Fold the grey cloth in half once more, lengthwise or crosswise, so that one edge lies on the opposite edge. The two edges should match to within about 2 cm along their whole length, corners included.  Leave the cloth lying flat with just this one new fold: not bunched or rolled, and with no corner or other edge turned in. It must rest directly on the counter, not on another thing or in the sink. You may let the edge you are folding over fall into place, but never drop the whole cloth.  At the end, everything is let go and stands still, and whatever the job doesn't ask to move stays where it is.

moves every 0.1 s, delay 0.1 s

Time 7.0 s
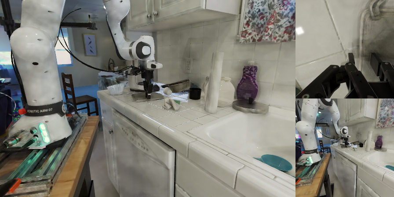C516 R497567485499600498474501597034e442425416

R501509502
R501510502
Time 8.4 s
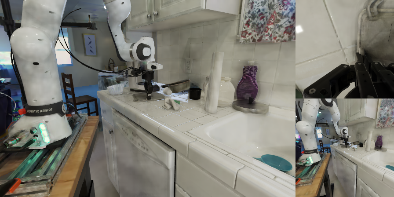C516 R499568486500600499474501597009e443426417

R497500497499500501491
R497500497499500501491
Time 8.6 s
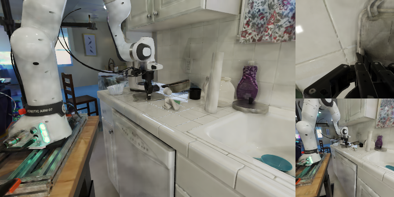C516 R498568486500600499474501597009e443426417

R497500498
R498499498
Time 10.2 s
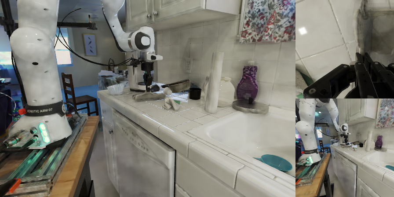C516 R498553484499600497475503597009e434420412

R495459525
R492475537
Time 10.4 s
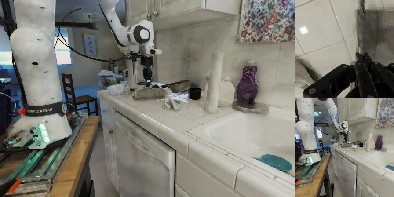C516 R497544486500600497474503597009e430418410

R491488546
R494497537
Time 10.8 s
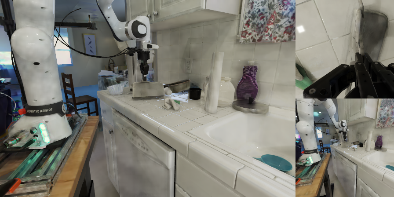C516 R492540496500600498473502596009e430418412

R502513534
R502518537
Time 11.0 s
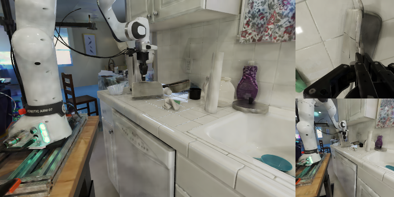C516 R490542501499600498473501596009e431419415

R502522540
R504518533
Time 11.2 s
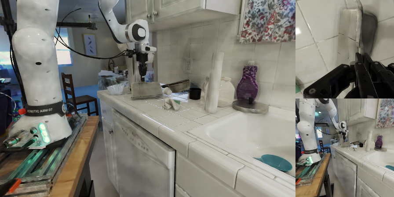C516 R489544505498600498473501596009e433421417

R503525535
R504530535
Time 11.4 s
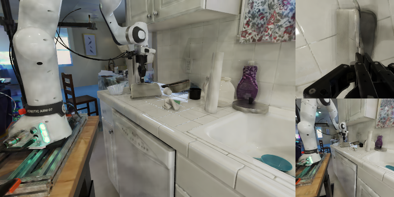C516 R488546509498600498473502596009e435423420

R506525529
R508524526
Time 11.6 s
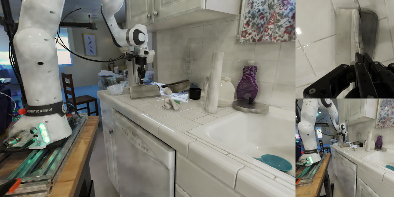C516 R486550512498600497473502596009e437425422

R510521522502501497491
R511515518502501497491
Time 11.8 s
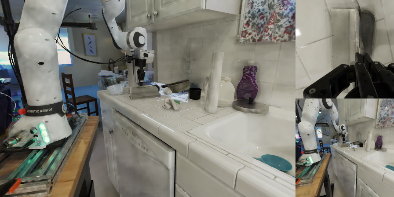C516 R486553514497600497473502596009e439427424

R512510514502500497491
R511506513502500497525
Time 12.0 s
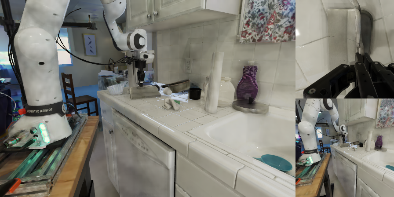C516 R486554515497600497474502596009e440428425

R511505513502500497525
R510504514502500497524
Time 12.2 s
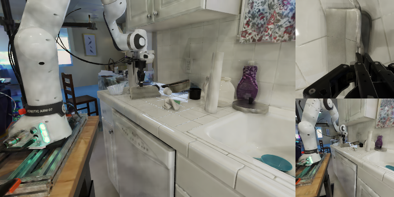C516 R486554516497600497473502596019e440428426

R510502515502500497515
R510492512501501497506
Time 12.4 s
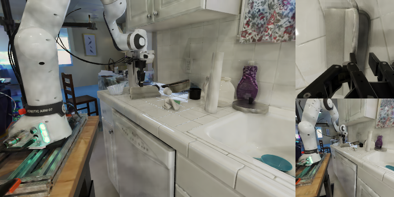C516 R486553517497600498473502596034e440428426

R510482509501501497500
R512469500
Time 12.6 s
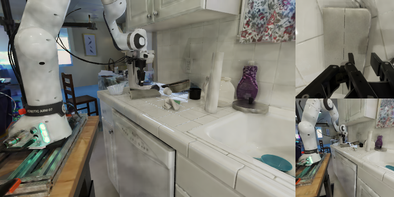C516 R486552518498600498473501596034e439428426

R512458492
R512452483
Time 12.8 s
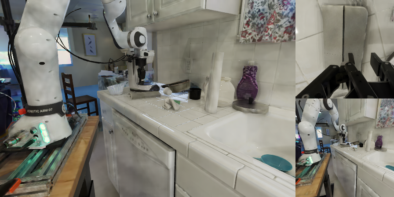C516 R488548518499600498474502596034e438427425

R511451477
R509460477
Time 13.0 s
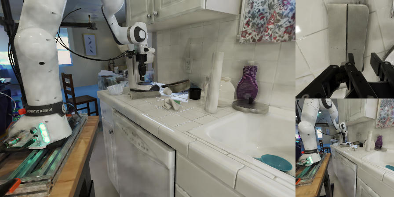C516 R489540516500600497475503597034e436424422

R506471478
R502485484
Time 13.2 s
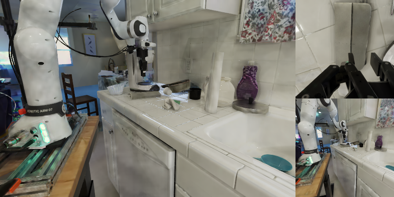C516 R491534512500600497475503597034e433422419

R500495490
R499500495
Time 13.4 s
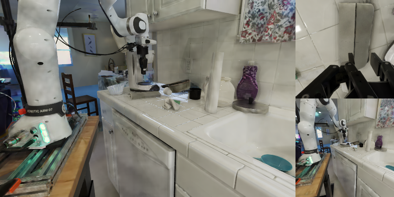C516 R491532511501600497475503597034e432421418

R500502497
R501501498
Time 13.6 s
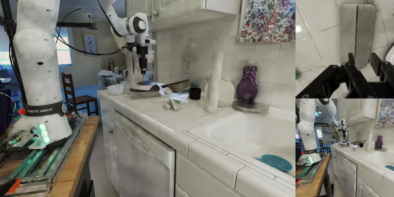C516 R490533510500600497475503597034e432421418

hold
hold
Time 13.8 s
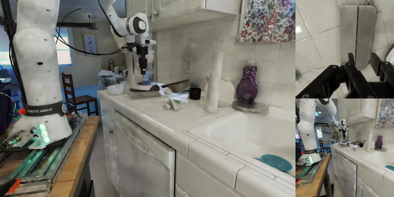C516 R491533510499600497474503597034e432421417

R501499502
hold
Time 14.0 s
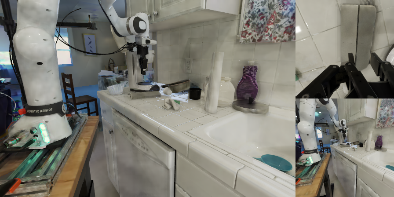C516 R491533510500600498474502597034e432420417

hold
hold
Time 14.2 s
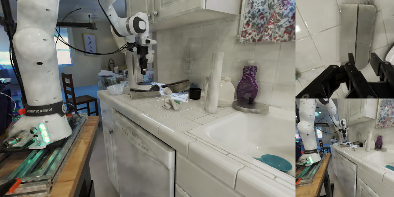C516 R491532510500600498474501597034e432420417

hold
hold
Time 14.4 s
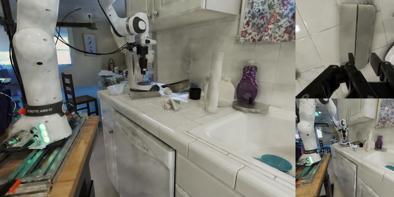C516 R491533510500600499474501596034e432420417

hold
hold
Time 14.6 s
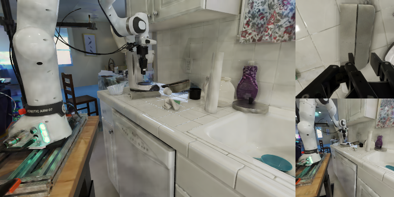C516 R491533510500600499474501596034e432420417

hold
hold
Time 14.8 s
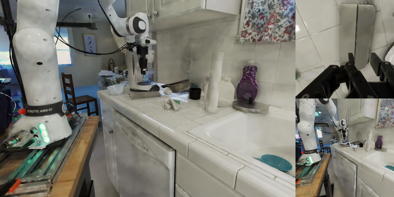C516 R491533510500600499474501596034e432420417

hold
hold
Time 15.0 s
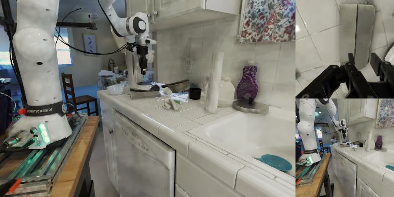C516 R491533510500600499474501596034e432420417

hold
hold
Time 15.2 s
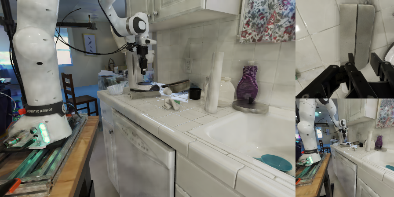C516 R491533510500600499474501596034e432420417

hold
hold
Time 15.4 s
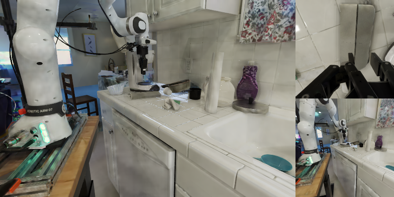C516 R491533510500600499474501596034e432420417

done
